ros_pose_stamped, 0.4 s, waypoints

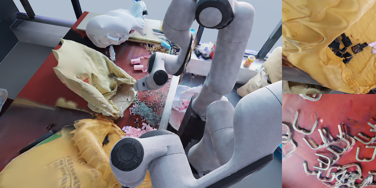R 337 -205 51, 24 -44 -87, 88 47 0, 11. L 299 361 312, 0 -1 -100, 2 -100 1, 78. Camera 248 471 1002, 11 -53 -84, -98 -20 0
right_pose: {position: {x: 0.3366, y: -0.2051, z: 0.0511}, orientation: {x: 0.496, y: 0.830, z: -0.131, w: 0.220}}
right_gripper: {position: 0.0108}
left_pose: {position: {x: 0.2985, y: 0.3608, z: 0.3119}, orientation: {x: 1.000, y: 0.008, z: -0.001, w: 0.004}}
left_gripper: {position: 0.0780}

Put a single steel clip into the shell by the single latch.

right_pose: {position: {x: 0.3348, y: -0.2026, z: 0.0109}, orientation: {x: 0.510, y: 0.825, z: -0.101, w: 0.221}}
right_gripper: {position: 0.0122}
left_pose: {position: {x: 0.2985, y: 0.3608, z: 0.3119}, orientation: {x: 1.000, y: 0.008, z: -0.001, w: 0.003}}
